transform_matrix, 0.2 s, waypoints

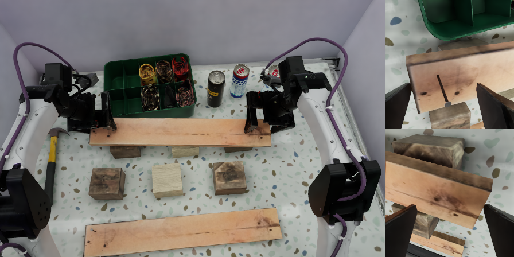R 463 -193 102, 19 35 -92, 15 -93 -33, 85. L 455 289 108, 36 -27 -89, -1 -96 28, 83. Camera 49 -7 872, 47 2 -88, 2 -100 -1
right matrix: 0.971 0.151 0.186 0.463 0.078 -0.932 0.354 -0.193 0.227 -0.329 -0.917 0.102; gripper: 0.085
left matrix: 0.934 -0.012 0.358 0.455 0.090 -0.959 -0.268 0.289 0.347 0.282 -0.895 0.108; gripper: 0.083

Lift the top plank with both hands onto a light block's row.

right matrix: 0.958 0.160 0.238 0.476 0.071 -0.937 0.342 -0.193 0.278 -0.311 -0.909 0.103; gripper: 0.084
left matrix: 0.958 -0.001 0.285 0.436 0.085 -0.954 -0.287 0.283 0.272 0.299 -0.914 0.101; gripper: 0.081
